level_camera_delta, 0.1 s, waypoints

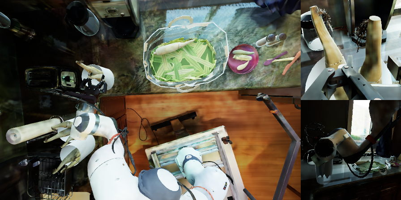R -346 679 93, 13 36 93, 98 10 -17, 58. Camera 1066, -7 100 -6, 100 7 0

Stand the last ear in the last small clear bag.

R495483456500499498501
